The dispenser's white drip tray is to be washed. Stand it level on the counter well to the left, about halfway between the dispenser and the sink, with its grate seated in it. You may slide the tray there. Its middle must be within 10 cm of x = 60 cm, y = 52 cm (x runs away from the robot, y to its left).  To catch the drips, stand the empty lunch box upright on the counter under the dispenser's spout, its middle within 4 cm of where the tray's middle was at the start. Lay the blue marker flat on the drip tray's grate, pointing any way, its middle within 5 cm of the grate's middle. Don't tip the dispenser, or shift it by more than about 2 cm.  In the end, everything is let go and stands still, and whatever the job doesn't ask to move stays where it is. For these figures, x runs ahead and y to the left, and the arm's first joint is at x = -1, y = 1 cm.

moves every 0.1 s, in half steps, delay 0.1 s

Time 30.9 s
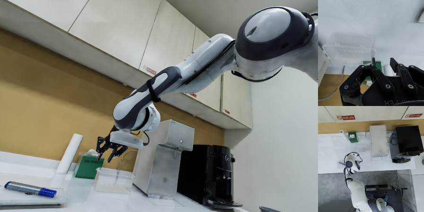C479 R442513410466583543421500439045e551424314

R465536541505510504500
R469520523504504502500
R477502512
R480490507
R485488504
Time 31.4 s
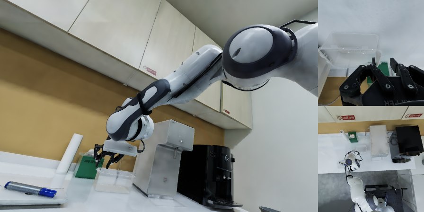C479 R439520417469583547417501444045e545432316

R488492504
R491496502
R496502501
R497504500
hold
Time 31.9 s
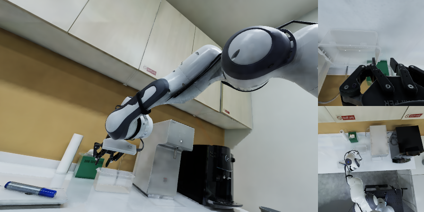C479 R438519418468582548417501444045e545433317

hold
R499498496
R499498496
hold
hold
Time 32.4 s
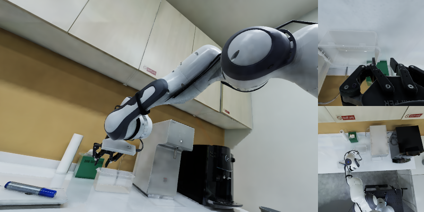C479 R437519417468582548417500445045e544433316

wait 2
R497516510
R491532519
R484552532500502500500
R475564541
R471562541
R469556538
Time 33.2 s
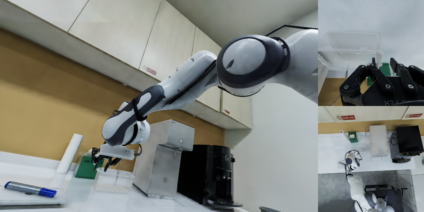C479 R437524420470582548416501445045e542437318

R473536527500500503460
R479516518498500504460
R483504510498500504460
R488498504498500504469
R491498502497500502478
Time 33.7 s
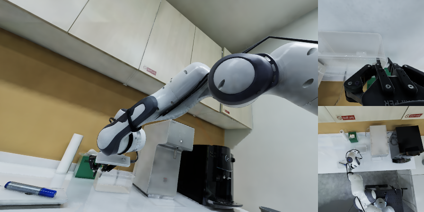C479 R434531424470582549416502445018e540445322

R494500502497502502486
R495502504497502502487
R497504502498500501487
R498506501
R499506498
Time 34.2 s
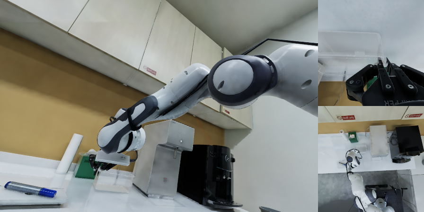C479 R433530425469582548416500446014e540446323

R500506497
R500506497
R508478487
R515450476
R533438453
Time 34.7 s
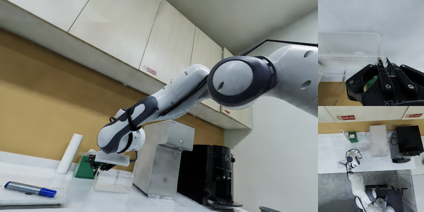C479 R433530425469582548416500446014e540445322

R555428430499502498490
R590440396500504497490
R618454370502506499490
R640468349500506500490
R655480336498506501490
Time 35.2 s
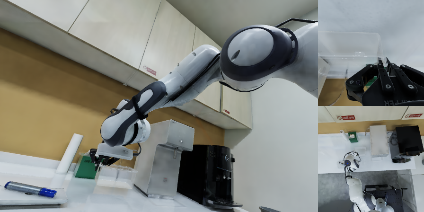C479 R439523412470582549415501447014e544433313

R675484356497506502490
R687486379497506502490
R698488441495504504490
R700492491494502505490
R695494542494500505490
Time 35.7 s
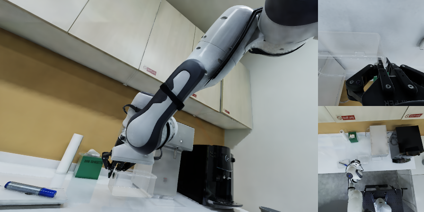C479 R460523393473581552414504450014e554417296

R690492571495498506490
R672488577495496506490
R655486575496494508490
R616488556498492507490
R584490540499492508490
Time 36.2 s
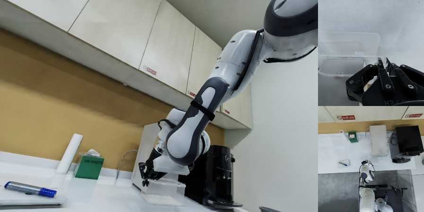C479 R493525409476582551412503453014e566409306

R552496526500492507490
R531504519500492507490
R520510517501492504490
R514512519502494503490
R510504517504494502490
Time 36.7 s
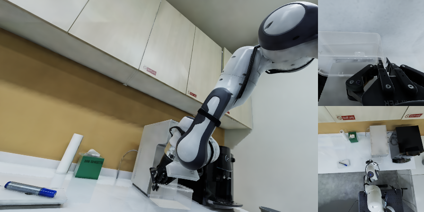C479 R505529417474583549412500452014e572408317

R505496514507494502490
R503494508504496502490
R504494505504496502490
R505494504504496502490
R508494504504496502490
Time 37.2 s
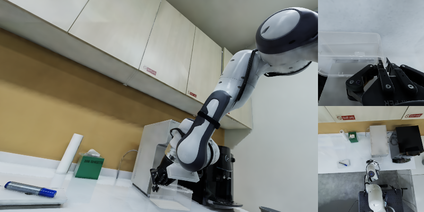C479 R505530418473583549412500452014e572408319

R507494502
R507494500
R506494498
R504496495
R504496495
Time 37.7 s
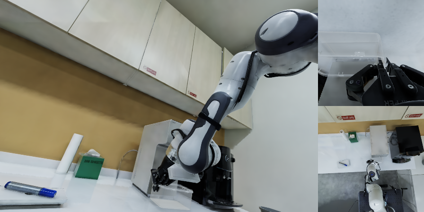C479 R505530419472582550413500450014e573409320

R502496496
R502494496
R502494496
R502494496
R500496497
hold
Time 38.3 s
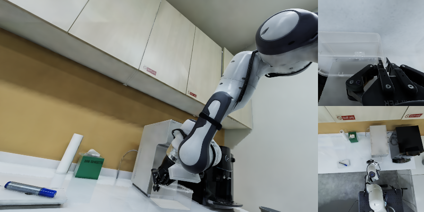C479 R505529419471582550413500450014e573408319

hold
hold
hold
R500502500500500497531
R500504500500500497531
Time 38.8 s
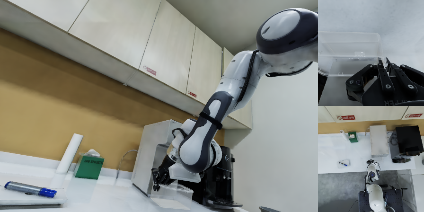C479 R506529419471582550413500450014e573408319

R500502500499500498530
R503502500499500498521
R510484490499502498512
R516464478
R513430453495502496500
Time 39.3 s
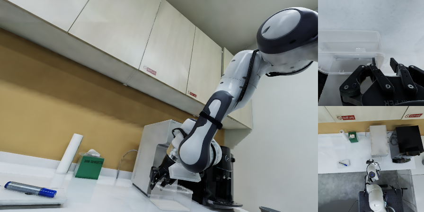C479 R506528419471582550414500450045e574407318

R506402431488500494500
R490402423482500493500
R478414427478502494500
R485446449482504499500
R491470477490506500500
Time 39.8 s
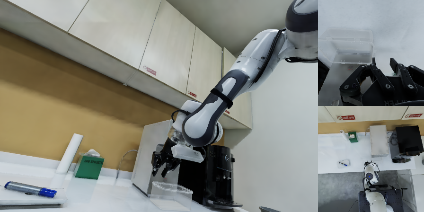C479 R505513408475586544415502448044e585400309

R498486497496506501500
R498496504
R495498504
R494496505
R494496505
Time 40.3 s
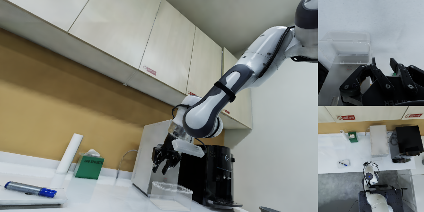C479 R505511406475588541414500449044e589399308

R495496506
R495496506
R498498507
R499500506
R500502503
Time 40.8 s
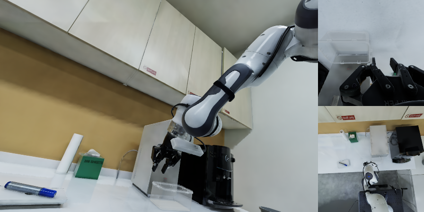C479 R504510406475588541413499450044e589399308

R500504503
hold
hold
hold
hold
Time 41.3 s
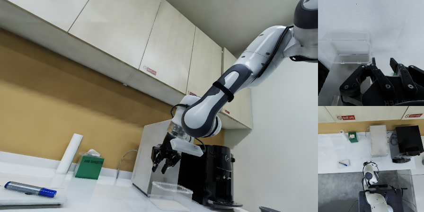C479 R504511407476588542413500450044e589399308

hold
hold
hold
hold
hold
